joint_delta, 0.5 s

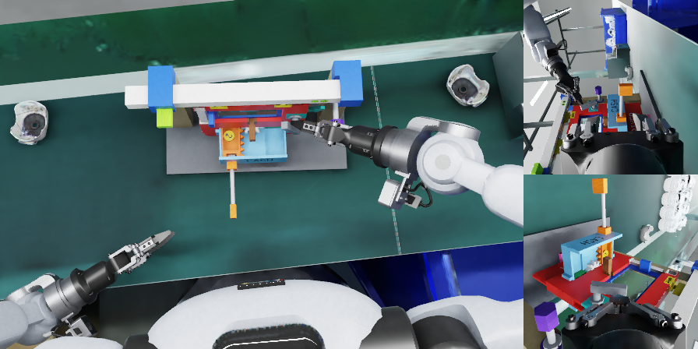R joints -123 -9 65 131 -37 9 -9, 381 -90 228, 43 73 -54, -1 60 80, 0. L joints 21 -13 91 -98 56 5 -72, 219 166 117, 43 -90 1, 3 0 -100, 50. Camera 120 -3 1273, 17 -2 -99, -11 -99 0

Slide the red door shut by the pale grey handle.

R477440511510526442509500 L532504463500507494504501
